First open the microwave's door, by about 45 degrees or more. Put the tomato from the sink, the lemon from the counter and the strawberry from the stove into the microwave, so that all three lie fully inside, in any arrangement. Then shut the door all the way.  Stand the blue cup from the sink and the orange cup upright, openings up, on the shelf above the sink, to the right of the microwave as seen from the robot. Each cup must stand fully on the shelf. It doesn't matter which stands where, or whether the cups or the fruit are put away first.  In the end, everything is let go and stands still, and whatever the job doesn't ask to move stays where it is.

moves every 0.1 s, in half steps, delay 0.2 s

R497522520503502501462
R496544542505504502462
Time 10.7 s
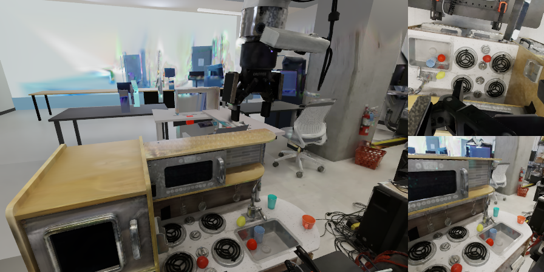C520 R530532356497600501413498451088e585470247

R495546544505504502466
R498558554507506502476
R499562562509508501486
R500568570510510503500
R503552554507508502500
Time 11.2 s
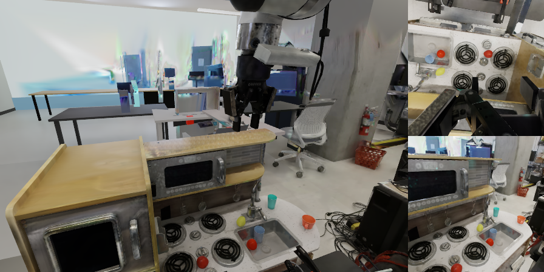C520 R528541364495600504412498452050e583469252

R504554556509508501500
R503556561509508501500
R501562568511508500500
R505550554508508499500
R504554556508508499500
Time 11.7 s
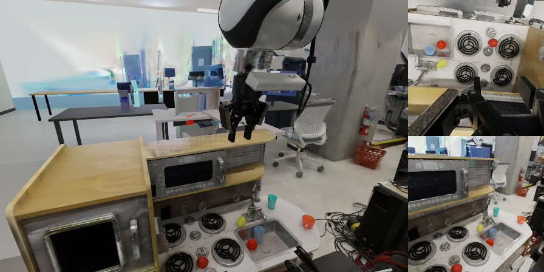C520 R527552374493599509411498455050e580468259

R501556561509508501500
R500562570511508500500
R503550554508508499500
R502554557508508499500
R499554562508508499500
